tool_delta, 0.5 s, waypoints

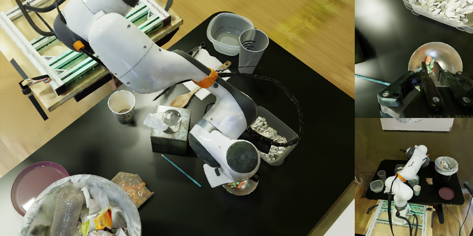R 178 1085 384, 11 96 25, 90 1 -43, 21. Camera 1168, 0 89 46, 100 0 0

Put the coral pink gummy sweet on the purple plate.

R501511541498506507501
